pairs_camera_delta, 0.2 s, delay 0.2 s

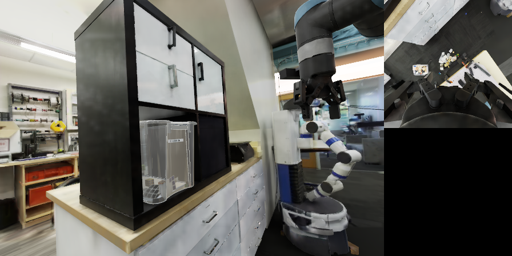R 344 -27 415, 8 100 -4, 97 -7 24, 85. Camera 281, -6 -100 4

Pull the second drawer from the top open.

position x=-53 y=+47 z=+82 rotation rx=+4.5 ry=+7.2 rz=+3.2
